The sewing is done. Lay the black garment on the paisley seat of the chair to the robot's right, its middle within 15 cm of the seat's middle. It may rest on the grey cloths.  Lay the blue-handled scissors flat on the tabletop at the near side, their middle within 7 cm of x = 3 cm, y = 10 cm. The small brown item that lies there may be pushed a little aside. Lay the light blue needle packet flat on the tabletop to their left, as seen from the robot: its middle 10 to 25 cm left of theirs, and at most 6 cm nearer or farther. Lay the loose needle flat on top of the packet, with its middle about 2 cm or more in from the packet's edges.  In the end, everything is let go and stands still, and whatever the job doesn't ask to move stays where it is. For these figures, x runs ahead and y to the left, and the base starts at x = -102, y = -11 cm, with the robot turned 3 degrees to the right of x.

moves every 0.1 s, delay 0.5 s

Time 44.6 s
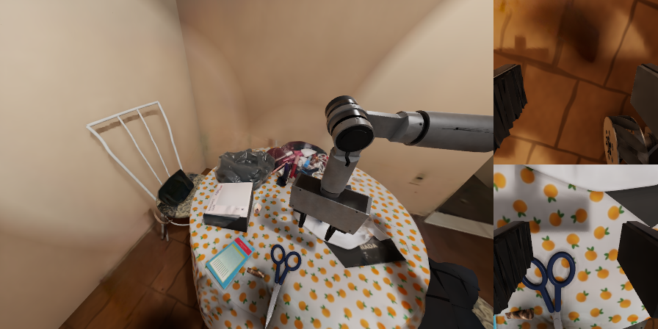C537 R550604317509599513584499446059e613526301 L389731264501597523600500496072e386618186 E500537

R565500503495494503495
R561504503496495503495
R557509503496495502495
R548516501498497501500
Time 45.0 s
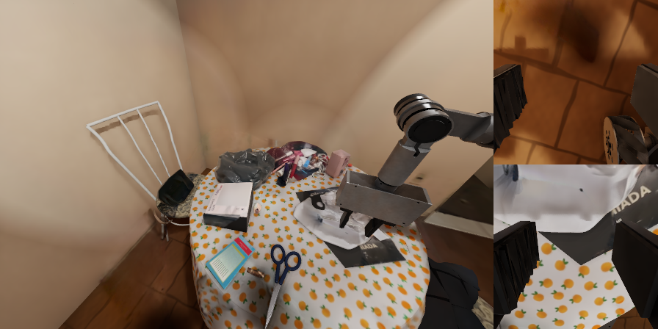C537 R578604318504600507590499457051e642529292 L389731264501597523600500496072e386618186 E500537

R542521500
R533520500
R525517500
R513509499
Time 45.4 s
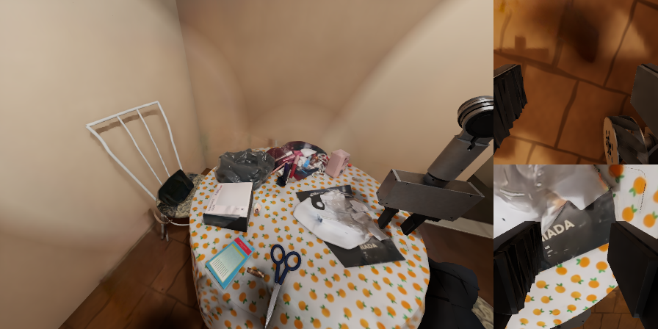C537 R605605319500600501594500467044e661536277 L389731264501597523600500496072e386618186 E500537

R503503499
hold
hold
R500509499500500500490
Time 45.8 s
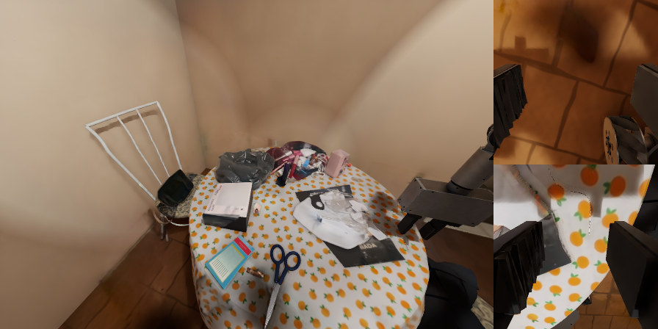C537 R621613319500600500595500468043e669541268 L389731264501597523600500496072e386618186 E500537

R500518498500500500490
R501522497499500500487
R501523497499500500489
R500519497
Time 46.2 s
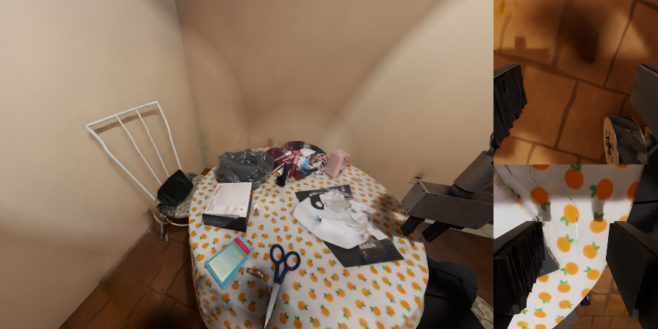C537 R623614319500600500595500468043e670542266 L389731264501597523600500496072e386618186 E500537

R501515498
R500508499
R500502499
hold
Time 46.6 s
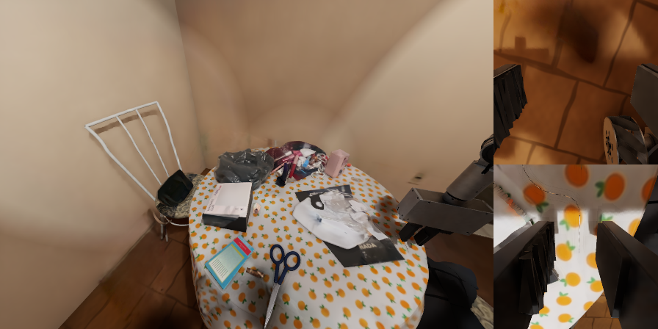C537 R623621318499600500595501468027e670542266 L389731264501597523600500496072e386618186 E500537

hold
R501502500500501500488
R501504500500501500488
R501504500
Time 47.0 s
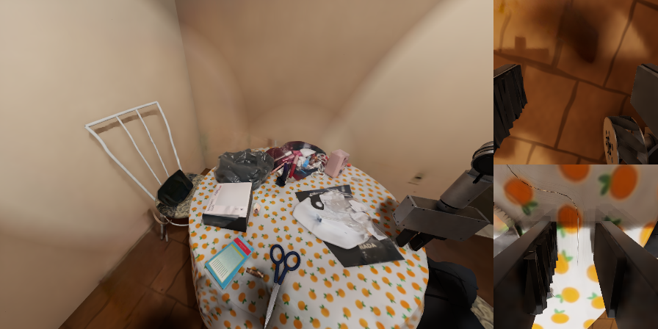C537 R623626318499600499595500468026e670543266 L389731264501597523600500496072e386618186 E500537

R500503500
R500501500500500500486
R500500500500500500486
hold
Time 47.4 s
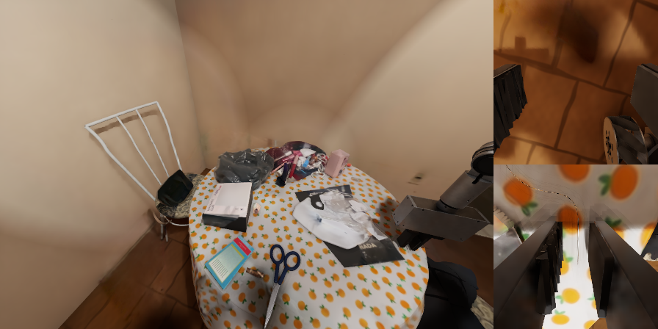C537 R623627318499600499595501468017e670543266 L389731264501597523600500496072e386618186 E500537

hold
hold
R500489500
R500478500
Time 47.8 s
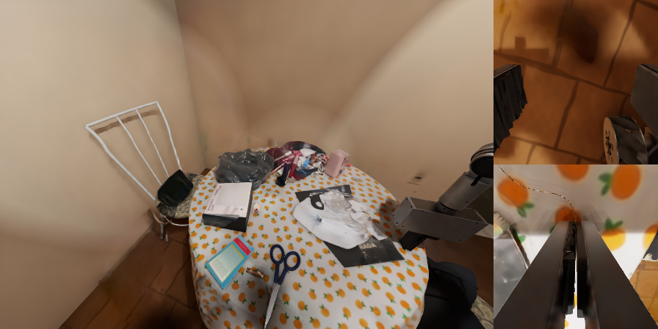C537 R623628318499600499595501468001e670543266 L389731264501597523600500496072e386618186 E500537

R499476501
R500478501
R500488501
R499497501
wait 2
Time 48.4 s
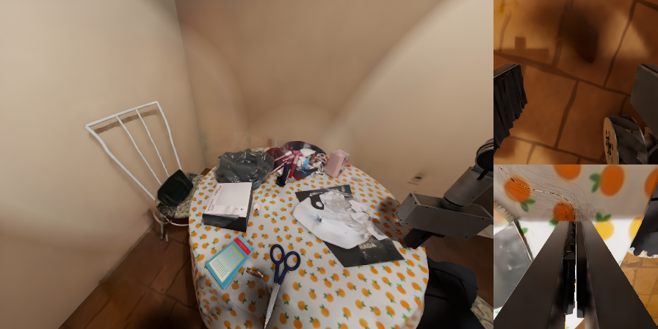C537 R624623317500600498595499467001e670543266 L389731264501597523600500496072e386618186 E500537

R492487500
R485475499
R465476498501503500500
R447480496501507500500
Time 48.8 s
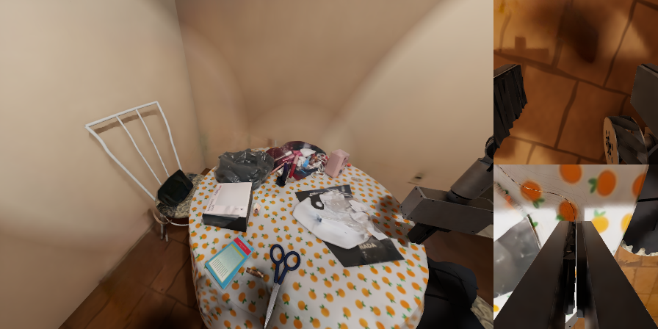C537 R624618318500600499595500467001e670542266 L389731264501597523600500496072e386618186 E500537

R439490494500508500500
R437498494500508500500
R436501493500508499500
R436501493500508499500
R436501493500508500500
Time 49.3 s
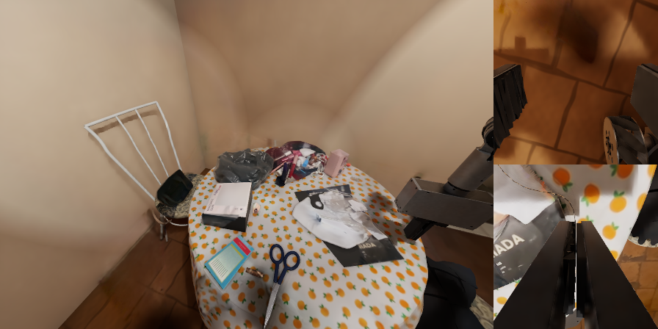C537 R613610317500600499593500462001e666539272 L389731264501597523600500496072e386618186 E500537

R436501493500509500500
R436502492500509499500
R436501492500509500500
R436501492500509500500
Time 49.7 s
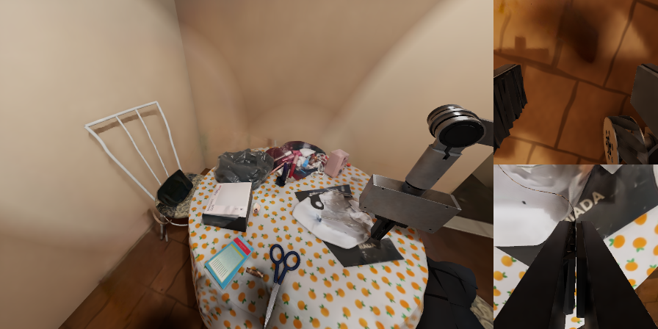C537 R586608315500600500586500449001e650533286 L389731264501597523600500496072e386618186 E500537

R435501493500509500500
R435501492500509500500
R436501492500509500500
R436501492500509500500
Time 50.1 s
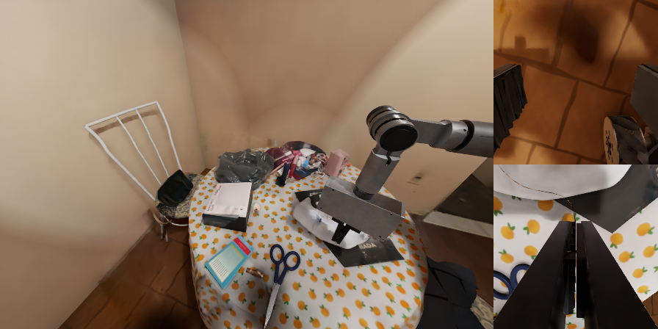C537 R559608313500600501577500437001e627529299 L389731264501597523600500496072e386618186 E500537

R437502492500509500500
R436502491499509500500
R436501491499509500500
R450511493500506500500
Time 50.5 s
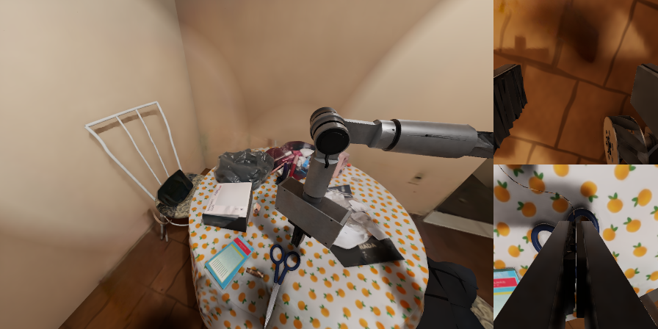C537 R531609310500600501567501426001e601529303 L389731264501597523600500496072e386618186 E500537

R462520494500504500500
R476526497
R483530497
R492524499
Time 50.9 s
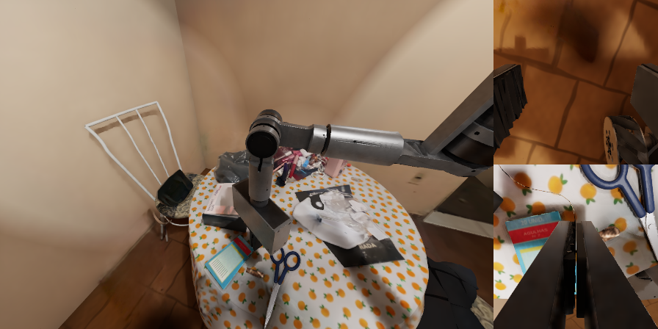C537 R504609308500600500555500417001e575532300 L389731264501597523600500496072e386618186 E500537

R498517498
R500511499
R500507500
R500503500
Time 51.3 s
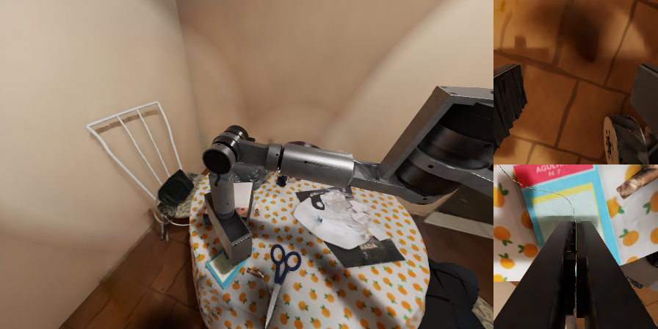C537 R490617307499600500551500414001e559538294 L389731264501597523600500496072e386618186 E500537

hold
hold
hold
R500500500500500500516
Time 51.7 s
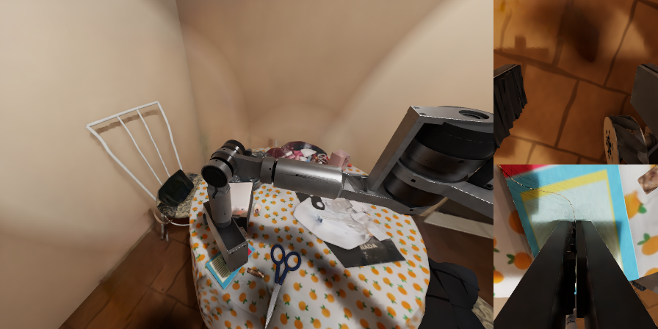C537 R488624307500600500551500414001e557542293 L389731264501597523600500496072e386618186 E500537

R500501500500500500516
R500500500500500500505
hold
hold
hold
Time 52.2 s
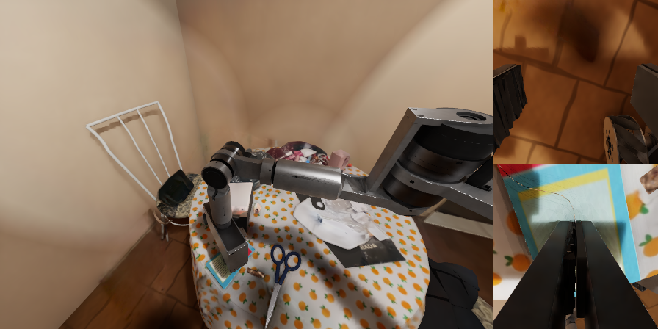C537 R488624307500600500550500414006e557542293 L389731264501597523600500496072e386618186 E500537

R500491500
R500482500
R500474500
R501470499
R502464498500500500511
R502460498500500500511
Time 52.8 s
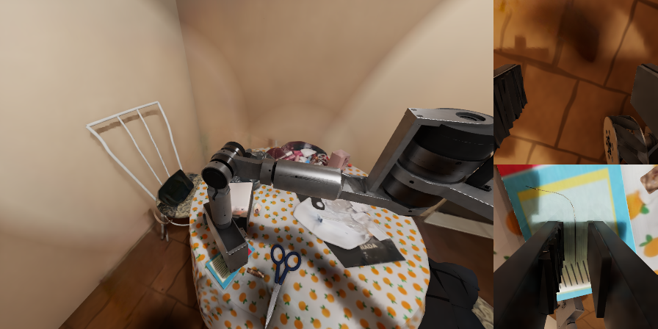C537 R489624307500600500550500414016e557542293 L389731264501597523600500496072e386618186 E500537

R501468498501500500506
R501478499
R501489499
R500497500
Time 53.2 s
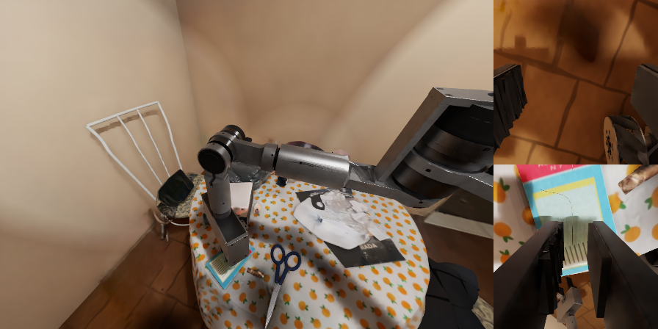C537 R489613306500600500551500414020e557536292 L389731264501597523600500496072e386618186 E500537

hold
hold
hold
hold
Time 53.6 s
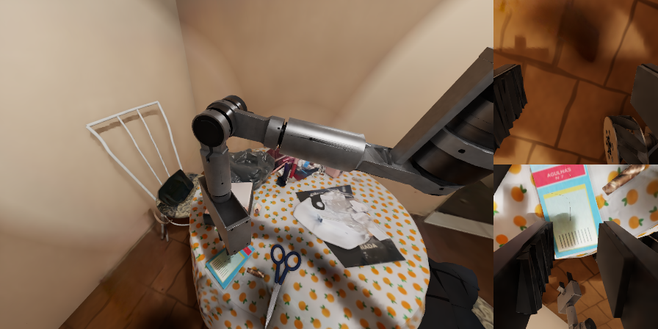C537 R490602306501600501550500414030e558530291 L389731264501597523600500496072e386618186 E500537

hold
hold
hold
hold
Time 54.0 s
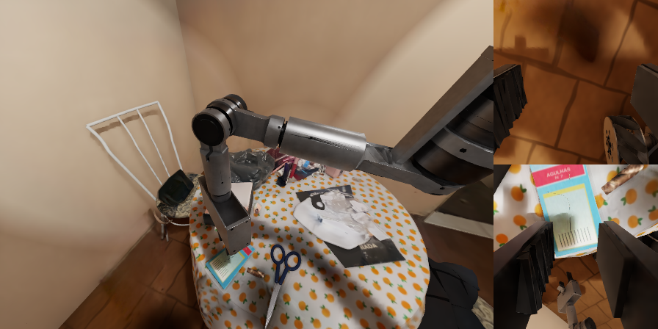C537 R490601305501600500550500414030e558530291 L389731264501597523600500496072e386618186 E500537

hold
hold
hold
hold
